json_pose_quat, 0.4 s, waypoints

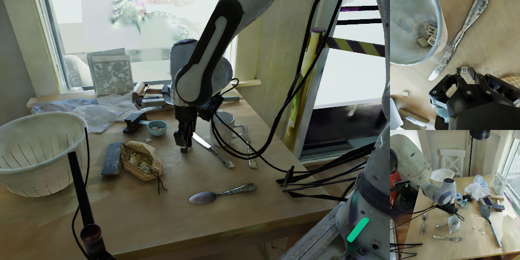R 535 97 14, -2 1 -100, -51 86 2, 37. Camera -61 539 558, 65 -53 -54, -63 -78 0
{"arm": {"position": [0.535, 0.097, 0.014], "rotation": [0.006, 0.263, -0.965, -0.009], "gripper": 0.037}}

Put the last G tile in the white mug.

{"arm": {"position": [0.531, 0.095, 0.013], "rotation": [0.001, 0.260, -0.966, -0.001], "gripper": 0.038}}
